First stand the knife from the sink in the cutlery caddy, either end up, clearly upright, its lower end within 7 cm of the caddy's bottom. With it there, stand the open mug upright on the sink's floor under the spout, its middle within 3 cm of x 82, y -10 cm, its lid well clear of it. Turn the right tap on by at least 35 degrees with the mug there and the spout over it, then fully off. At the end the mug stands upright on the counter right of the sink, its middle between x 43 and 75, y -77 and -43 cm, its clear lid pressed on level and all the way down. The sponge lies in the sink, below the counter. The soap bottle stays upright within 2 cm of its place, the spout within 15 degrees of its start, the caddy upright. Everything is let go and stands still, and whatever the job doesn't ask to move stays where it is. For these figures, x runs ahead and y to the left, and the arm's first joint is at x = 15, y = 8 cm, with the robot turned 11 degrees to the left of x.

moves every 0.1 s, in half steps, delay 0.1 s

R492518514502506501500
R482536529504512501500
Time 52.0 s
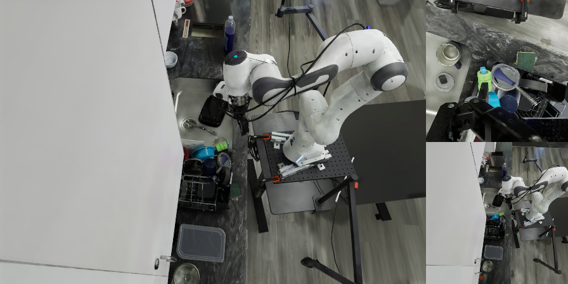C564 R533745388512598486526483405088e644671410

R473566552507520500489
R466588574508524499489
R461606591510528497483
R457616598510530497492
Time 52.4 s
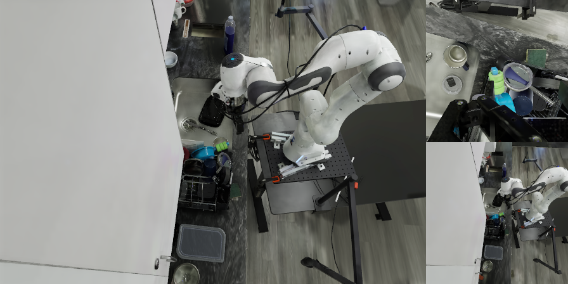C564 R530754394511599487519485403076e641671409

R456620600511530496484
R456622600511530496491
R453618600512530494484
R449616602512530494491
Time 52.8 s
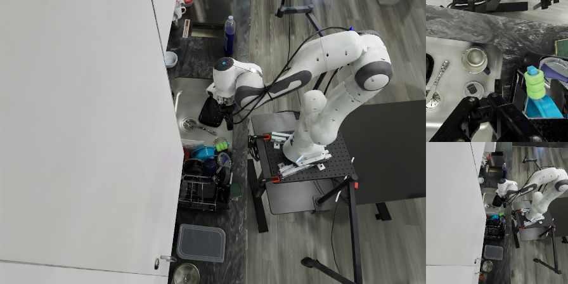C564 R524772408511599490504489401058e630668408

R449616599509530495485
R449618597506530495492
R449618599508530496485
R446618600509532495492
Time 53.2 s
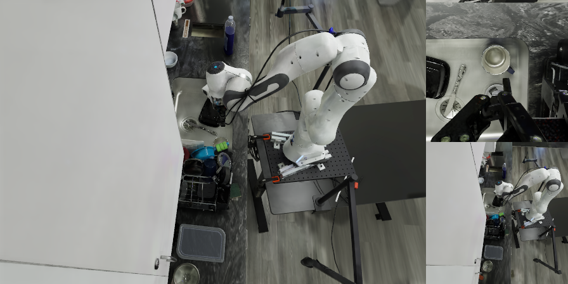C564 R518789421512599492490493401041e614668408

R446620600509532495485
R444620599509532495492
R443622600510530497493
R442624602510530497500
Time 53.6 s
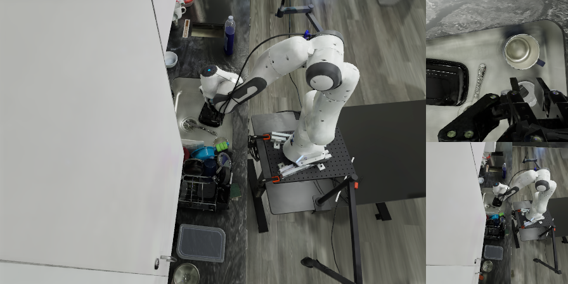C564 R512807436513599495476498403025e595671410

R442624599508530496500
R439626597507530498500
R436630590507526498500
R436636587508524499500
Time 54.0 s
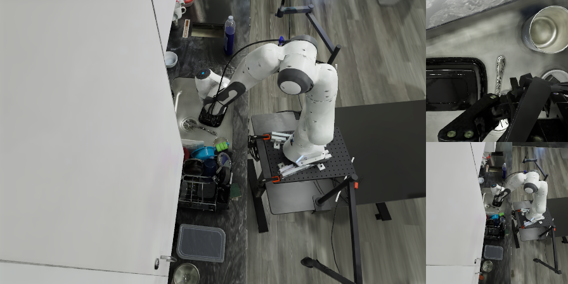C564 R506825449514599497463502407025e575680413

R434644573508518499500
R432650562508516499500
R432652543506510499500
R433652532504508501500
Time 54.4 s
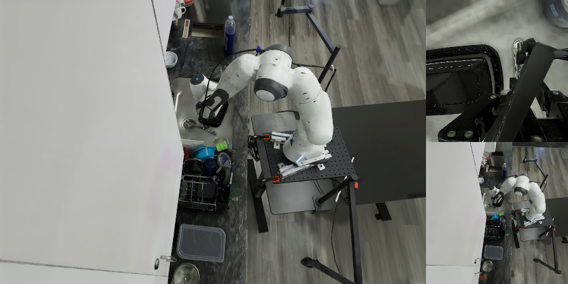C564 R499845459516599500456507411025e558695416

R439636521504506501500
R447618517
R460586512503502500500
R473558509
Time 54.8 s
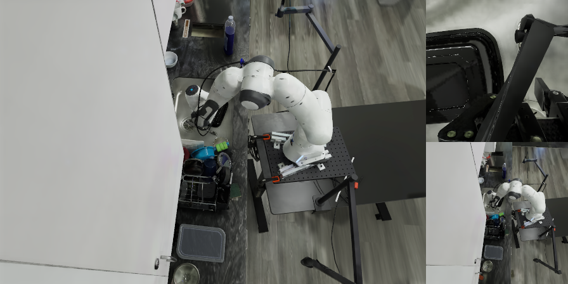C564 R494865462517598503455511411025e547711418

R480530507
R484512505
R485500503
R486498502
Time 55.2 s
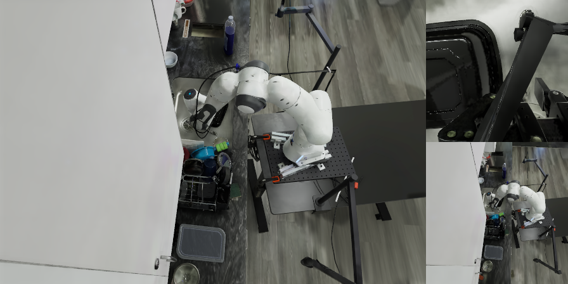C564 R492870463518598504456512411025e544717419

R492498501
R496500499
hold
hold
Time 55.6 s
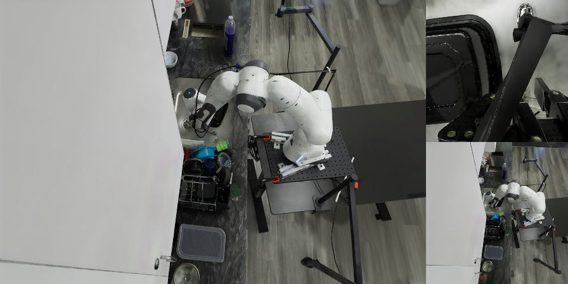C564 R491870463517599503454511412025e544717420

hold
hold
hold
hold
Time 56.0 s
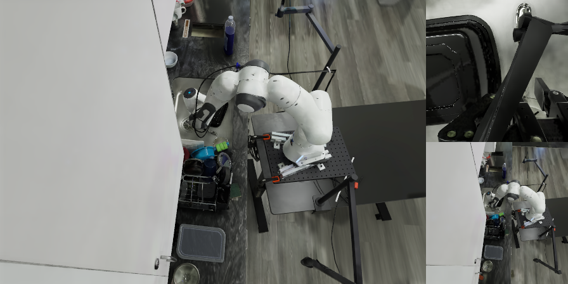C564 R490870463517599503454510412025e545717420

hold
R494522501499498502500
R489544501
R489552501
R495556504
R498542506
R498528506
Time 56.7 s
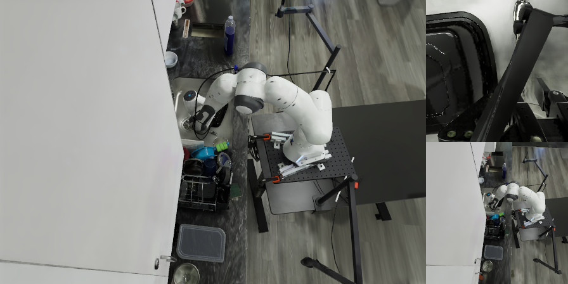C564 R490876462516599502454510412025e543721421

R496518505
R495512504
R495510504
R498512503
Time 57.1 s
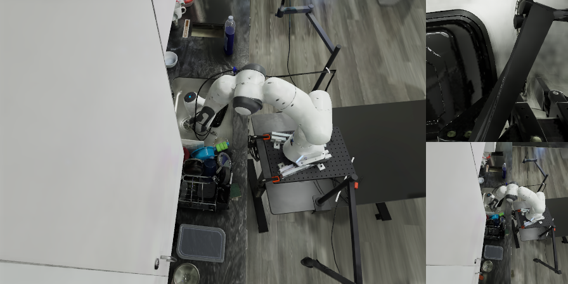C564 R490879463516599503454510412025e542724421

R498516503
R498518503
R502518501501498498500
R506518502
R506518502501498498475
R507518500501498498475
R506518502501498498478
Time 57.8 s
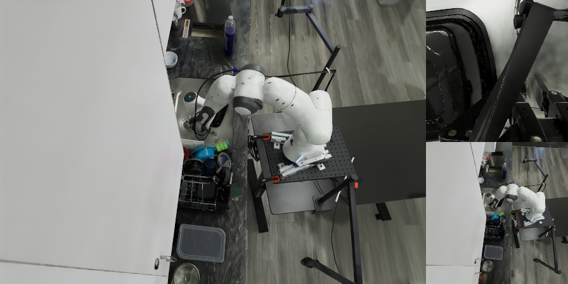C564 R490879463516599502454510412018e542724421

R508518503501498498487
R508518503501498498488
R508518503501498498488
R508518503
R508518503
R508518503
R508518503
R519492502501496496490
R529468502503494492490
R533430500500494493490
R534394498500494493490
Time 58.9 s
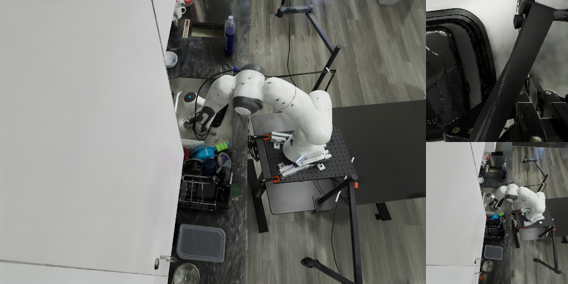C564 R490879463516599503454510412012e543723421

R542346492498492496490
R551312483497492498490
R565292477494496498490
R576284470494500498490
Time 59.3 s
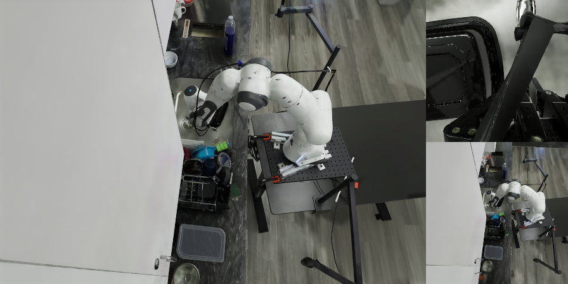C564 R491863463515599503454510412012e548711419

R580286461497498500490
R579290452500494503490
R574298433508492503490
R569304417514490505490
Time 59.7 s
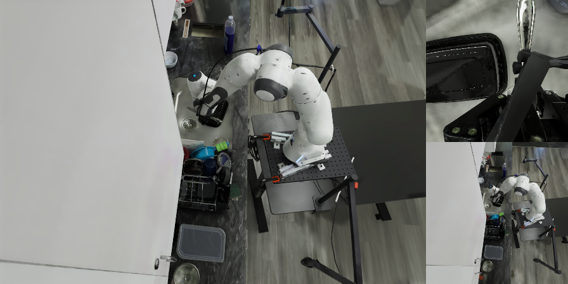C564 R497835462513599503454508412012e563690415

R559314394521488509490
R551322375527486511490
R547332367533484513490
R541338368536484512490
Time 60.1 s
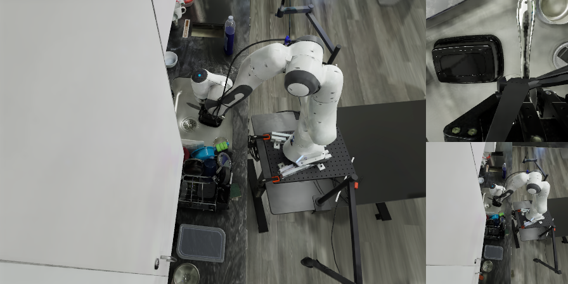C564 R499809449508598517460519410012e584675408

R538342375539484515490
R533344382541484516490
R529348386541486519490
R528350388541486522490
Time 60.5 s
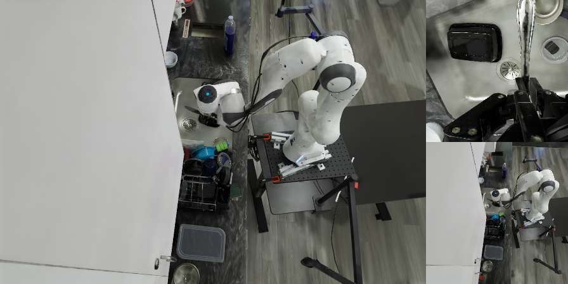C564 R500787429498593536466534412012e606668407

R531362385538488529490
R531370380536490535490
R534392370526490545490
R535408363519490555490
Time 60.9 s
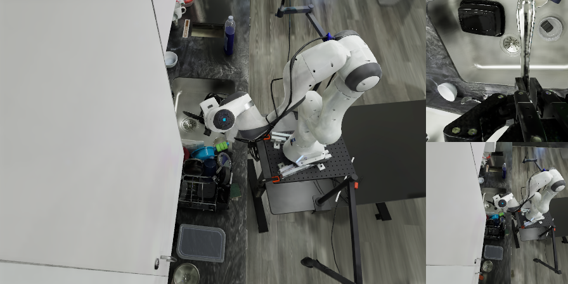C564 R501767407482584551466544417012e619667406

R541432368509494560490
R546450374504496561490
R545468383499498560490
R538480385497496560490
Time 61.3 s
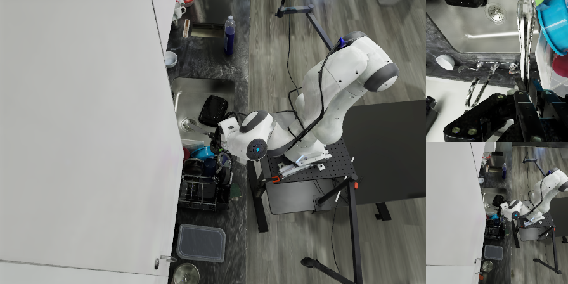C564 R505758383458573554456536417012e629668405

R532484386498498562490
R529482386498500562490
R527482382498498562490
R525482378498498562490
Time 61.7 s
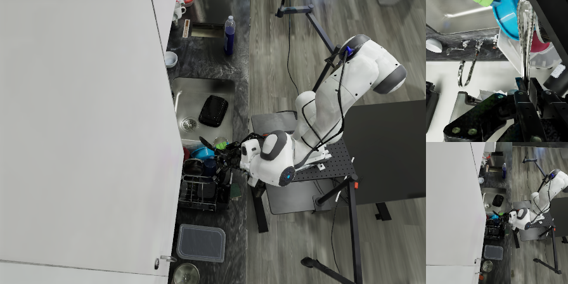C564 R510756363437558552449519416012e633668402

R519500381502494557490
R510516382505490552490
R500550392512486544490
R494580400519482537490
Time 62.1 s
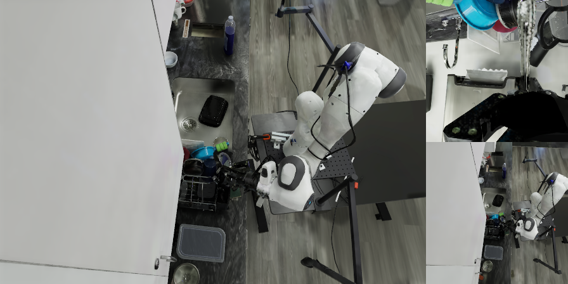C564 R515757346421537548450505414012e627668395

R488592417521482529490
R486596429520484523490
R487574452516486515490
R488552466513490510490
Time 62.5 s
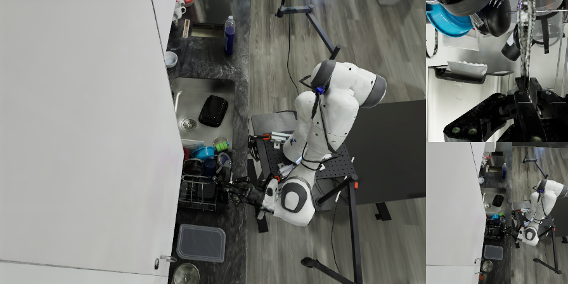C564 R515771335412522543457507410012e608670384

R491520478508494509490
R494494485505496509490
R494480488505496509490
R495474491504496508490
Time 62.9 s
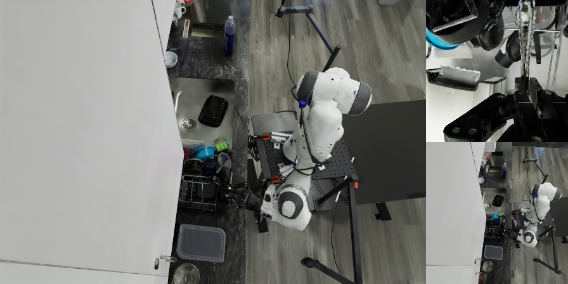C564 R514779332411520542459509409012e598674378

R496474492504496508490
R496476495504496508490
R498480496504498508490
R498486499
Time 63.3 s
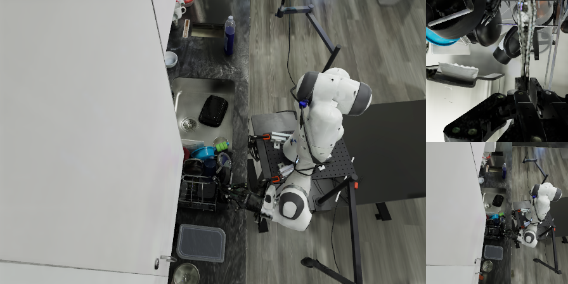C564 R514777331410518541460509409012e598674378

R497492500
R496498502
R498500503
hold
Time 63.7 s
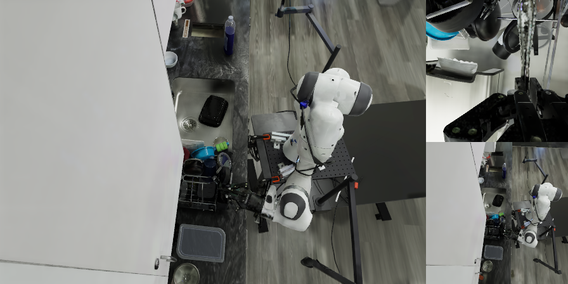C564 R514776331410515541460509409012e599674378

hold
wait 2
R497520500
R494540498
R490572497500500497490
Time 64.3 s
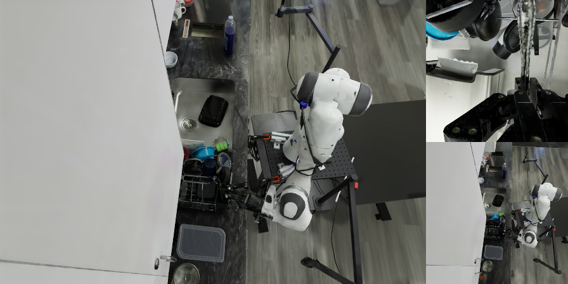C564 R514776331410515541460509409012e598674377

R488600496
R489608494
R489608494
R493592492
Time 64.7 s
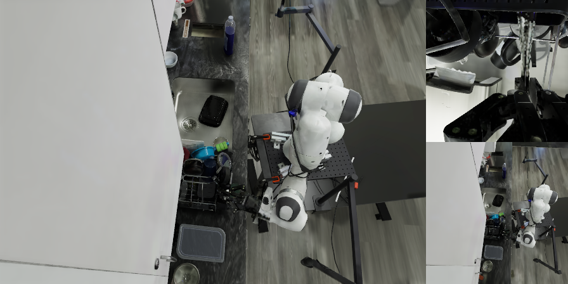C564 R513787332410516540461510408012e590678373

R495576494
R498556493
R499542494
R501526496500502500514
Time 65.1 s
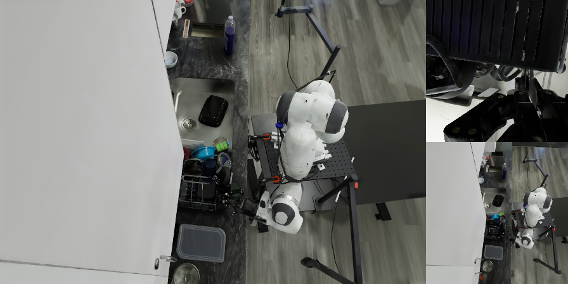C564 R512797331410516540461510408012e583684368

R501516496500500500509
R500510497500500500509
R501508498
R500508500
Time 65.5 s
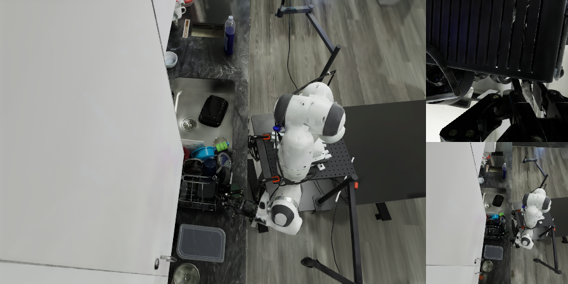C564 R512799331410516540461510408021e581686366

R500508500
R500508500
R500508500
R500506500
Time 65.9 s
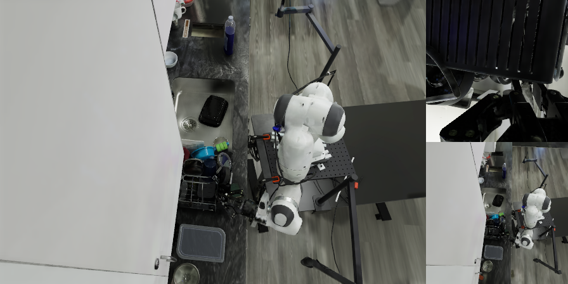C564 R512799331410516540461510408021e581686366

hold
R515494494
R531486486
R553476480498500499500
